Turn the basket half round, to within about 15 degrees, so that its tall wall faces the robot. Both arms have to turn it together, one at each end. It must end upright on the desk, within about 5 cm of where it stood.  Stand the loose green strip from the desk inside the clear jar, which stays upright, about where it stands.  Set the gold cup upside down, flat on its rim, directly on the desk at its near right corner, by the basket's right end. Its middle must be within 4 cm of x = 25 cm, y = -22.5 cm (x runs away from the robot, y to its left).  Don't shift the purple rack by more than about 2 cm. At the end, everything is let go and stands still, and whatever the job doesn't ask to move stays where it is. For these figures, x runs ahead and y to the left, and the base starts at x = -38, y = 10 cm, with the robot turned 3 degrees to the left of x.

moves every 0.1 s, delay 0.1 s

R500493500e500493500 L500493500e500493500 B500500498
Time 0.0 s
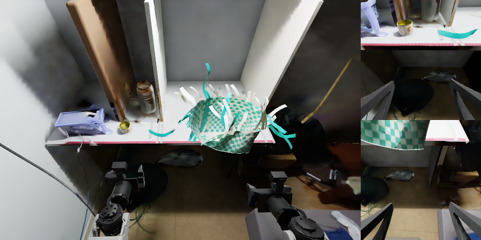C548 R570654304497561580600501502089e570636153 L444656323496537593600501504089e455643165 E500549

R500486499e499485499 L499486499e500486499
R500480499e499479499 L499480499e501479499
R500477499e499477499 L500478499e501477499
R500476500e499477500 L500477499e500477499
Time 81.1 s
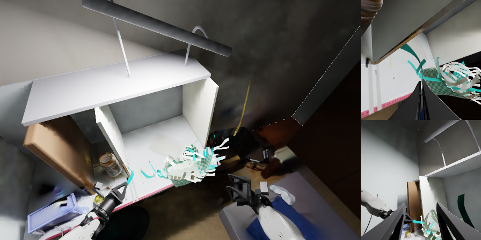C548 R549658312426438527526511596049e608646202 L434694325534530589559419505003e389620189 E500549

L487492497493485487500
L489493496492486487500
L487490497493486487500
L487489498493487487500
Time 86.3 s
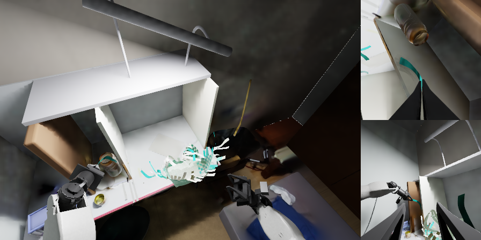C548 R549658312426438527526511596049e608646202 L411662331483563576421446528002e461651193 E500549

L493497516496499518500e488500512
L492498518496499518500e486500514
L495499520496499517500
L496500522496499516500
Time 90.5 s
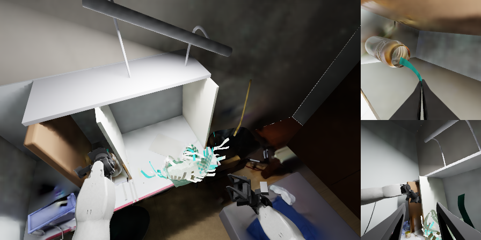C548 R549658312426438527526511596049e608646202 L406671350455562564461422549002e447651209 E500549

L488521508488512501500
L493522508487512501500
L495523509487512501500
L494522510488512501500e466487517
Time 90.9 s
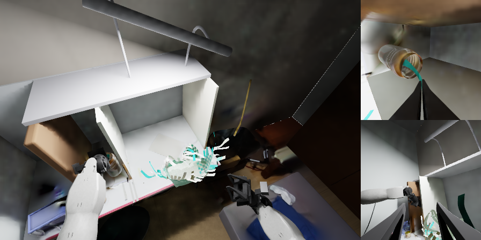C548 R549658312426438527526511596049e608646202 L403683352467575557474434571002e433648214 E500549

L493521511488512501500e465485521
L489520512487512502500
L488517515489511501500
L490511517491509501500
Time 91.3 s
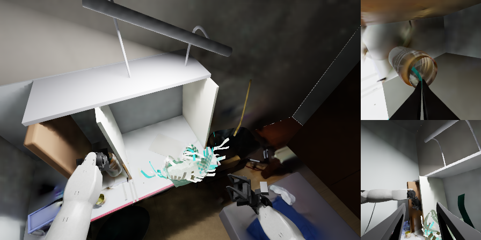C548 R549658312426438527526511596049e608646202 L402693356475584549486447584002e424645221 E500549

L494509514492507500500e479485524
L496503509496504500500e480486514
L491500507497503501500
L490501507497503501500
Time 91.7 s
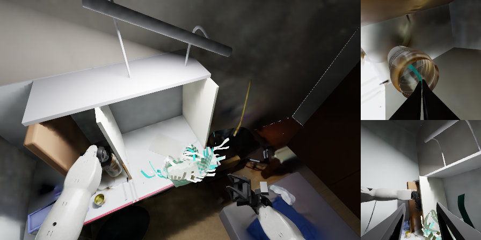C548 R549658312426438527526511596049e608646202 L400697361480588543495455589002e418640230 E500549

L494506506496503501500
L498504506497503500500e483487512
L498502506497503500500e480485512
L489499506497502501500
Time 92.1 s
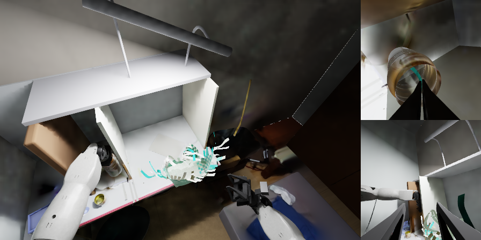C548 R549658312426438527526511596049e608646202 L402701362483591539499460592002e415638233 E500549

L487498507498502501500
L495498506
L499499502e490491505
Le490491503
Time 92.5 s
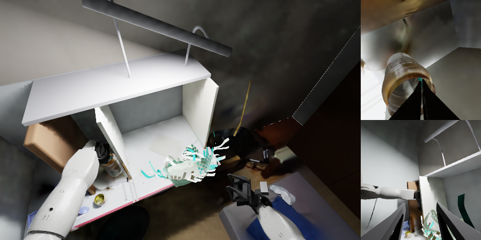C548 R549658312426438527526511596049e608646202 L400701364484591537502462593002e411636236 E500549

L495497500
L493495502
L495497501
L498498500
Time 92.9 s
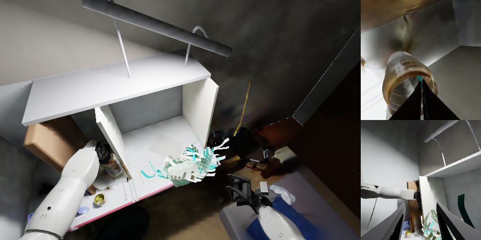C548 R549658312426438527526511596049e608646202 L399701364484591537502463593002e410634237 E500549

hold
L500498500
L500498501
L500498500
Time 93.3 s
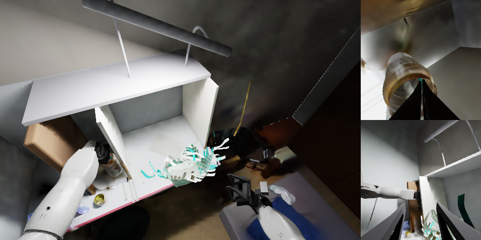C548 R549658312426438527526511596049e608646202 L399701364483591537502463593002e409634237 E500549

hold
hold
L501498500
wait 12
L500500501
L500502501499500500500
L500503501
L499503501e494493504
L499502501e492492504
L498502501
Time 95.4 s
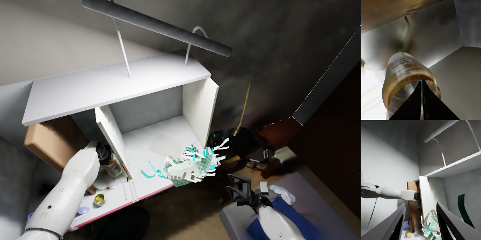C548 R549658312426438527526511596049e608646202 L400704363484592536502464593002e409634237 E500549

L493500502
L496500502
L498501502499500501500
L499502502
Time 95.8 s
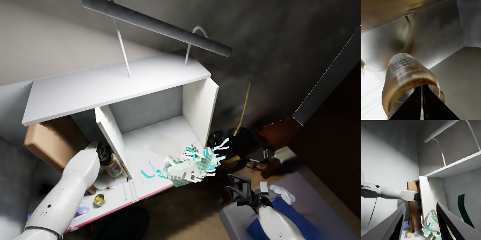C548 R549658312426438527526511596049e608646202 L398705364483592536502464593002e408633238 E500549

L499500502
hold
hold
hold
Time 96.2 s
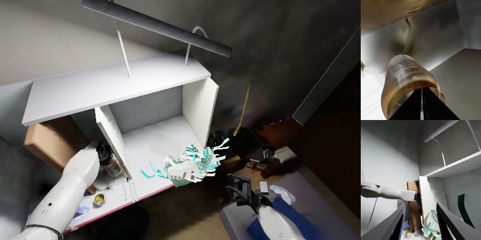C548 R549658312426438527526511596049e608646202 L398706364482592535502465593002e408633239 E500549

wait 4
L501498500
L501498500
L500498501
L500498501
L500498500
L500498500
L500497500
L500498500
hold
L500498500
L500498500
hold
L500498500
L500498500
hold
hold
L500498500
L500498500500500500514
L500498500500500500508
hold
hold
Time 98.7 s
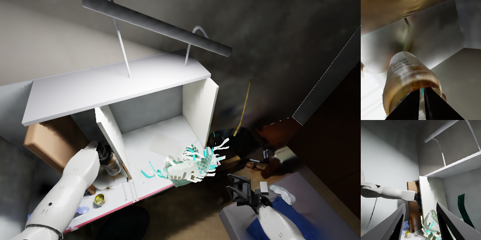C548 R549658312426438527526511596049e608646202 L398705365482592536502464593008e408633239 E500549

L499498500
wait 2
L501489498501499500500
L502479495502498499500
L504474493503498499500
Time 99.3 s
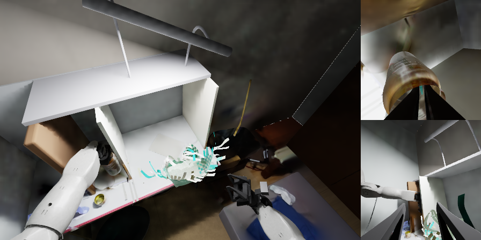C548 R549658312426438527526511596049e608646202 L399704364482592536501463593008e408633238 E500549

L501473493503497500500
L501473493503497500500
L504473494503498500500
L501482496
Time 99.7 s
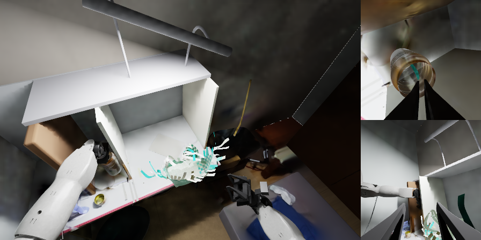C548 R549658312426438527526511596049e608646202 L400693362481590540496459591008e404631233 E500549

L498492498
L499497499
hold
L501499499
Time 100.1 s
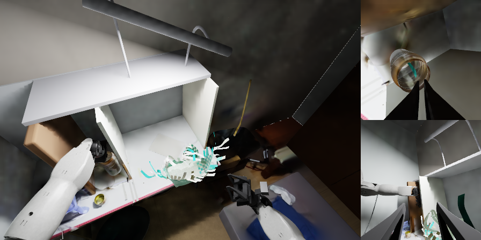C548 R549658312426438527526511596049e608646202 L399690361480589541497458591008e400630231 E500549

L501498500
L501498500
L501498500
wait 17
L506492491507495498540
L511486483514491497540
L517487474516490496540
L520491470515490496525
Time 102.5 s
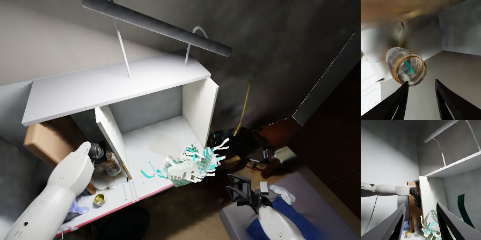C548 R549658312426438527526511596049e608646202 L400686359478584550489447584049e401631225 E500549

L521490471516490496513e524518450
L520489472517489495500e533520451
L518488473517489495500
L520490472515490495500
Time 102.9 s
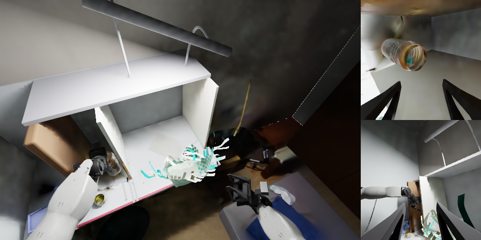C548 R549658312426438527526511596049e608646202 L407680349473569567473428564067e412639205 E500549

L518489473515490496500e553518457
L516487474516489497500e563518459
L514497469512491504500e552511459
L513507462508494510500e539503458
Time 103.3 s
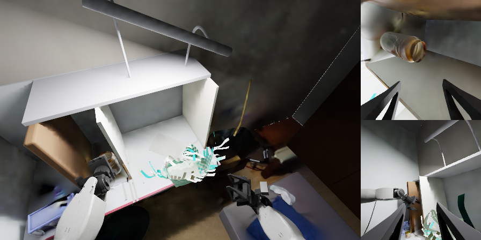C548 R549658312426438527526511596049e608646202 L412675341464555575467417544067e425643191 E500549

L505523466496500513500
L497531476488504514500
L486520488489505517500e482492499
L482514492491505518500e485493501
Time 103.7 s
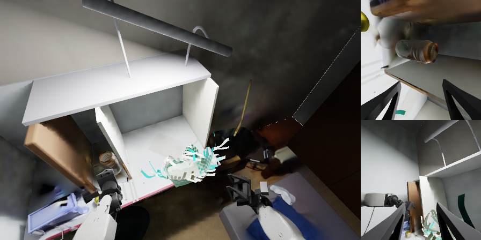C548 R549658312426438527526511596049e608646202 L413686329455554571485417554067e429643183 E500549

L490519490490506516500
L494525487488506515500
L488522488488506516500
L485520489489505517500e492496503
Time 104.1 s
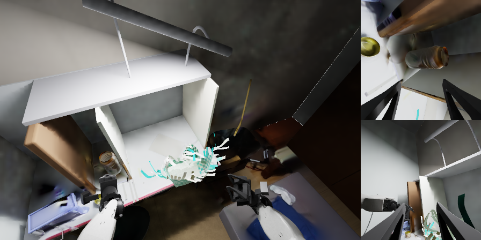C548 R549658312426438527526511596049e608646202 L412696324450556566506426567067e423641184 E500549

L486518490490505517500e497498502
L493521489489505515500
L496523488488506515500
L491521490488507516500
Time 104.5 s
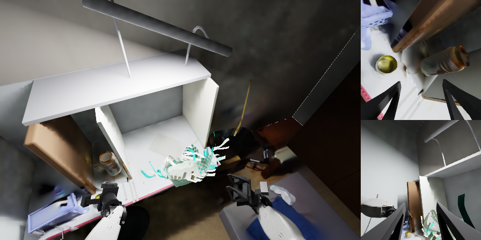C548 R549658312426438527526511596049e608646202 L410706318442554561527442577067e420640185 E500549

L485518492488507515500e497498505
L487516493488507514500e502500504
L491517491487506513500
L496517491487506511500
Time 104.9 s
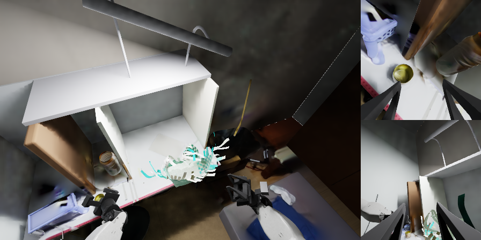C548 R549658312426438527526511596049e608646202 L404712315437552557543461582067e418640186 E500549

L497509496492505507500
L492504499492504506500e508502499
L491504499490505506500e512503498
L496507496491503504500
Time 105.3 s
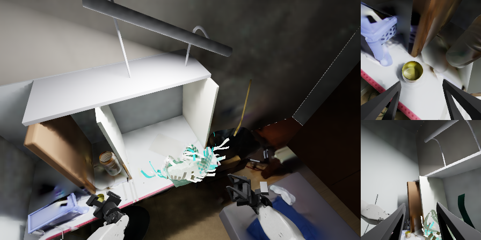C548 R549658312426438527526511596049e608646202 L401716314435554554553481583067e419640188 E500549

L504507495494503502500
L499505497494503503500
L496504498493503504500e515504497
L496504497492504504500e520506495
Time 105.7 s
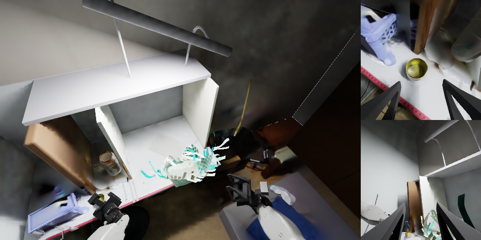C548 R549658312426438527526511596049e608646202 L402720311436557551558492581067e421641188 E500549

L499505496493502503500
L506507496494503501500
L500502499497502501500e510502498
L498498500e510501497
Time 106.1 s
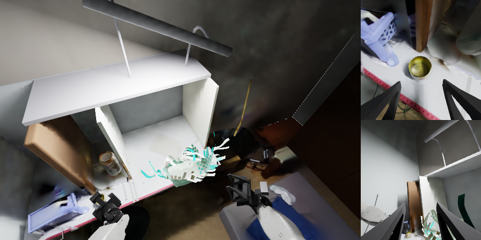C548 R549658312426438527526511596049e608646202 L402722311435559548560500580067e425643187 E500549

hold
L503501499
hold
hold
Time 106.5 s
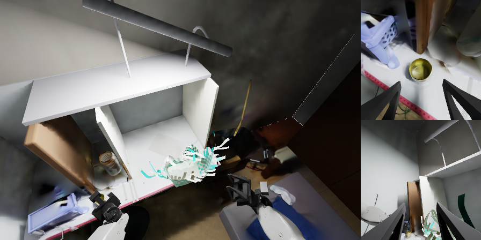C548 R549658312426438527526511596049e608646202 L402722311435559549560500580067e427643187 E500549

L499498500
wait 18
L495506503
L489513505501500500500
L486513507e516506509
L487508511e519507511
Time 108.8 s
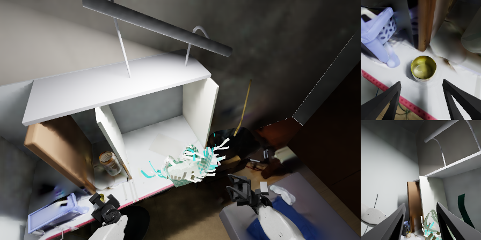C548 R549658312426438527526511596049e608646202 L398727311436559549561500580067e428644189 E500549

L496504507
L500504507
L495503507
L492504506e513504508
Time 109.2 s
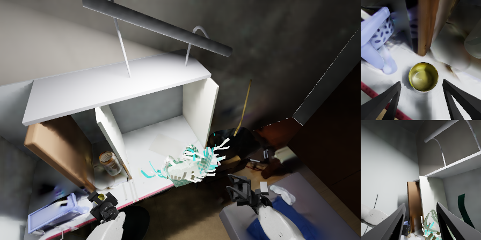C548 R549658312426438527526511596049e608646202 L395730313435559549560500580067e433646191 E500549

L495500506e516504505
L499501504
L501503505
L496502505
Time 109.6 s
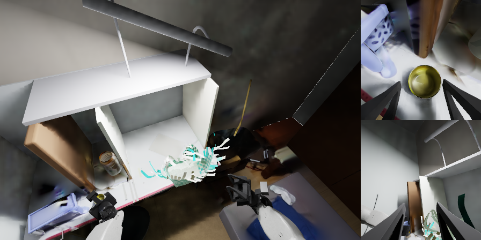C548 R549658312426438527526511596049e608646202 L393731315435559549560500580067e436648193 E500549

L495500506e508501507
L495500507e510502507
L498500503
L501498503
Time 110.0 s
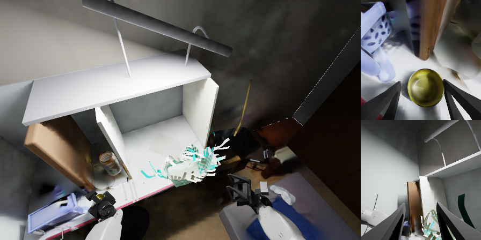C548 R549658312426438527526511596049e608646202 L392733316435559549560499580067e438648195 E500549

L500497502
L500497502
L500496502
L500497502
L500497502
L500497501
L500498500
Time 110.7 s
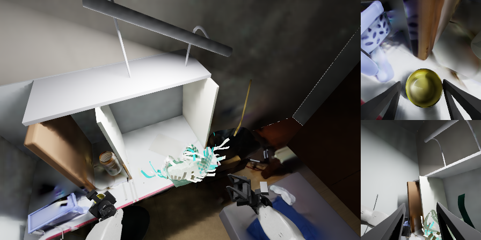C548 R549658312426438527526511596049e608646202 L392732317435559549560499580067e438648195 E500549

hold
hold
L500498500
L500498500
hold
L500498500
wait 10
L500498500500500500495
L500498500500500500495
L500498500500500500490
L500498500500500500490
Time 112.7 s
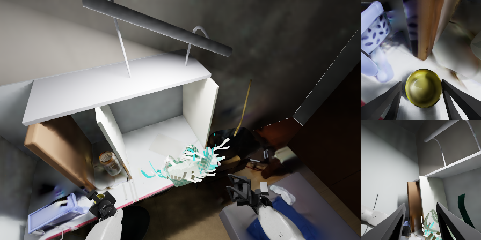C548 R549658312426438527526511596049e608646202 L392732317435559549560499580061e438648195 E500549

L500499500500500500490
L500498500500500500490
L500498500500500500490
L500498500500500500495
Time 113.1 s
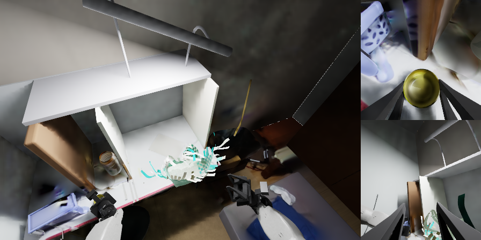C548 R549658312426438527526511596049e608646202 L392732317435559549560499580052e438648195 E500549

L500498500500500500495
L500499500500500500495
L500499500500500500505
L500498500
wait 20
L500498501
hold
R500499500500500500528 L505489489
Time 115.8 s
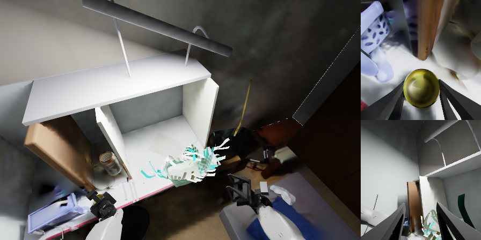C548 R549658312426438527526511596049e608646202 L392732317435559549560499580052e438648193 E500549

R500498500500500500528 L510480478
R500498500500500500516 L512476470
L512482465e516493462
L511484465e523493463
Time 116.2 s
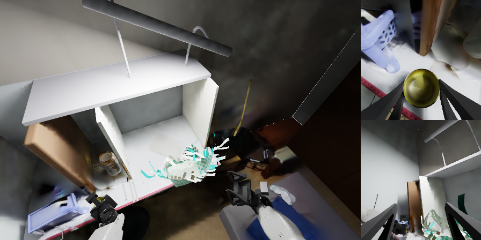C548 R549658312426438527526511596076e608646202 L396726310436558550561499580052e439647186 E500549

L517486466
L516493479
R499499500 L515489482500500498500
R498500500 L519484481500500496500e525492475
